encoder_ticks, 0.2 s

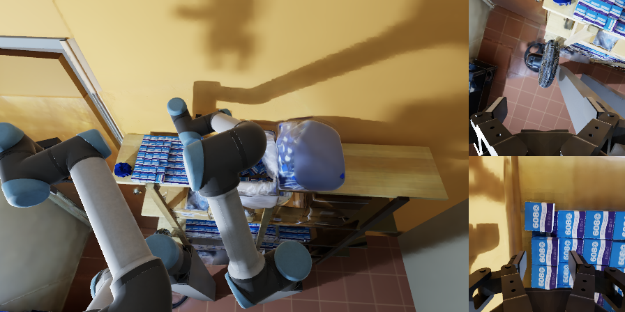R joints -152 -48 89 -138 -94 118, 576 226 47, 15 0 -99, -99 0 -15, 48. L joints -143 -117 116 -90 -91 18, 163 498 355, 2 0 -100, 33 -95 0, 85. Camera -151 -36 1126, 51 3 -86, 5 -100 0
317,1497,3057,481,976,3385,48,418,714,3365,1025,1018,2252,85

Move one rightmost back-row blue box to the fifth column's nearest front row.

317,1515,3055,465,975,3383,48,418,714,3365,1025,1018,2252,85
